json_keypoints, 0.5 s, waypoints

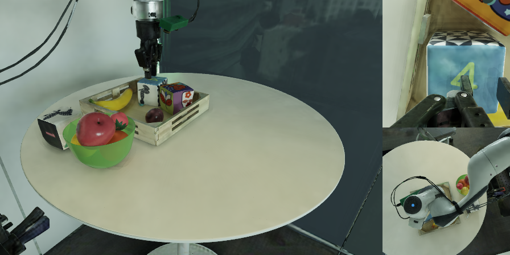R 743 143 110, -1 0 -100, -97 -26 0, 31. Camera 147 -429 368, 72 49 -49, 57 -82 3
{"arm": {"points": [743.3, 142.6, 230.4, 767.3, 149.7, 110.3, 717.9, 136.6, 110.6]}}

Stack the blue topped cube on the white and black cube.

{"arm": {"points": [755.6, 147.8, 223.5, 808.0, 161.5, 103.5, 703.1, 134.4, 103.5]}}
